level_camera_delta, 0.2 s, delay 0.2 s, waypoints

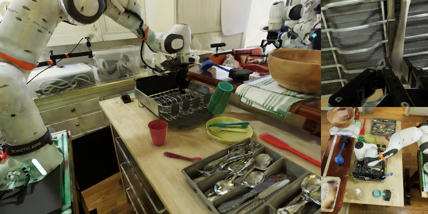R 105 347 896, 0 100 0, -37 0 93, 20. Camera 428, -2 44 90, 100 5 0

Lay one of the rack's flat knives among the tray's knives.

R500454492499499502481
